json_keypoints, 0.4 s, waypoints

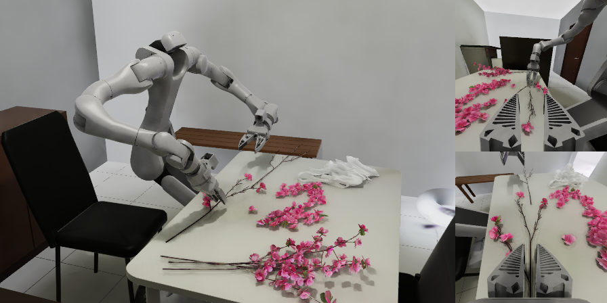R 303 -228 34, 19 61 -77, 96 -26 3, 31. L 316 86 141, -5 -97 -24, -100 4 4, 65. Camera 874 -1733 823, -32 88 -34, 94 34 0
{"right": {"points": [280.2, -301.8, 126.4, 278.2, -221.5, 33.6, 327.6, -234.9, 35.1]}, "left": {"points": [322.4, 201.8, 170.7, 273.5, 87.4, 143.2, 358.6, 83.7, 139.7]}}

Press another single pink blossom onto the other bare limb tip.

{"right": {"points": [273.9, -322.7, 174.1, 271.7, -242.5, 81.1, 322.0, -256.3, 82.7]}, "left": {"points": [322.5, 201.9, 170.6, 273.2, 87.6, 143.1, 359.2, 83.8, 139.5]}}
